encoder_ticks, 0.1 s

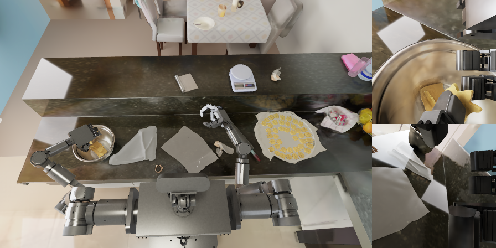R joints -87 119 -94 109 54 -32 150, 531 -148 228, -7 89 -45, -100 -4 8, 40, tips -59 -66 137, -68 -113 135, -44 -130 133, -6 -90 63. L joints -95 -55 -147 89 -94 -106 -83, 447 555 166, 11 37 -92, 92 -39 -5, 5, tips -57 97 111, -55 109 109, -28 125 115, -11 105 33. Camera -102 6 1257, 50 -3 -86, -4 -100 2
1054,3397,980,3286,2661,1687,3754,40,-59,-66,137,-68,-113,135,-44,-130,133,-6,-90,63,972,1420,370,3060,975,840,1108,5,-57,97,111,-55,109,109,-28,125,115,-11,105,33

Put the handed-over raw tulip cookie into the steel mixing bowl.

1054,3397,980,3286,2661,1687,3754,43,-59,-67,136,-68,-112,134,-44,-130,133,-6,-90,63,1009,1388,381,3034,986,866,1175,5,-57,97,111,-55,108,108,-28,124,114,-11,105,32
